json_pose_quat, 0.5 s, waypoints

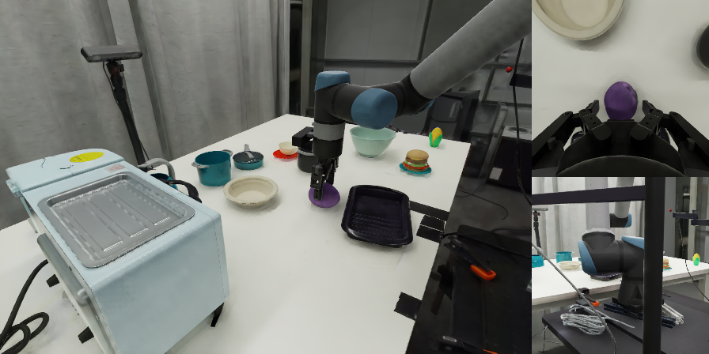R 526 -142 48, 0 0 -100, 4 -100 0, 85. Camera 290 499 435, 49 -74 -46, -84 -54 -3
{"arm": {"position": [0.526, -0.142, 0.048], "rotation": [0.001, 1.000, 0.020, 0.000], "gripper": 0.085}}

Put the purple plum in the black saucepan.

{"arm": {"position": [0.526, -0.142, 0.045], "rotation": [0.001, 1.000, 0.020, -0.001], "gripper": 0.022}}
